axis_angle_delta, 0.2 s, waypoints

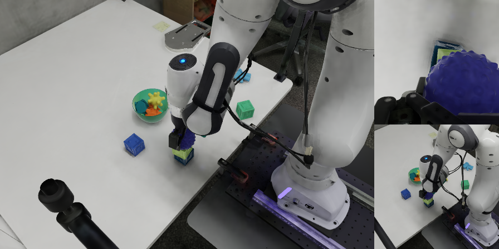R 371 85 139, 1 0 -100, -23 97 0, 87. Camera 2 508 955, 39 -47 -79, -77 -64 0

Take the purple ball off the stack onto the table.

position: 0.0 0.0 -0.1; rotation: -0.95 0.31 -0.07 0.7
